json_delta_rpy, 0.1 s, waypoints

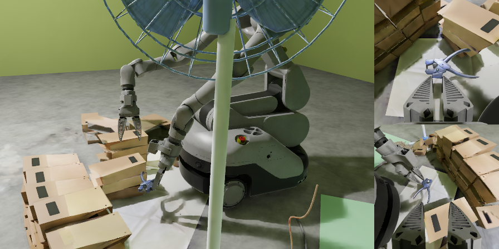R 595 -68 323, 11 48 -87, 97 -22 0, 82. L 529 137 164, 32 -17 -93, -56 -83 -4, 30. Camera 862 1410 936, -33 -88 -34, -93 36 0

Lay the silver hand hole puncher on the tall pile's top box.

{"right": {"position": {"x": 0.5, "y": 0.9, "z": 0.7}, "rotation": {"roll": 0.2, "pitch": 0.2, "yaw": 0.0}, "grip": 0.69}, "left": {"position": {"x": 40.3, "y": -55.4, "z": 122.6}, "rotation": {"roll": 1.1, "pitch": -1.2, "yaw": -3.4}, "grip": 0.14}}
